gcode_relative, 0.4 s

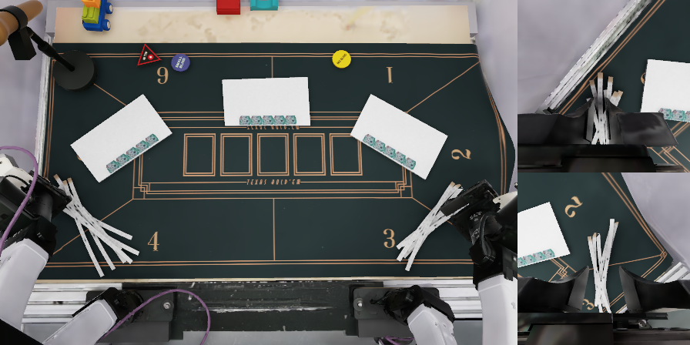R 208 -453 72, 42 -45 -79, -74 -67 -1, 65. L 257 498 28, 47 43 -77, 67 -74 0, 20. Camera 209 17 813, 12 -1 -99, -1 -100 1

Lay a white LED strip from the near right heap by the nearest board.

T1 G91 G1 X0.6 Y-0.2 Z-0.3 A0.0 B0.3 C-0.2 S65.2
T2 G91 G1 X0.0 Y0.0 Z0.0 A0.0 B0.0 C0.0 S18.6
